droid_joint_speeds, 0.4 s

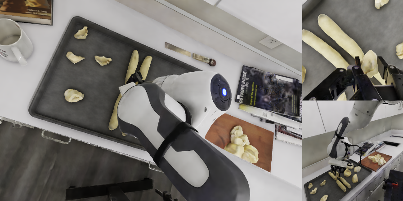R joints -2 21 6 -128 35 157 35, 589 59 116, 19 28 -94, 88 38 29, 33. Camera 449 200 724, 19 -32 -93, -7 -95 32

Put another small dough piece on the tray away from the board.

[0.31, 0.16, -0.13, 0.21, -0.14, 0.04, 0.55, 1.00]
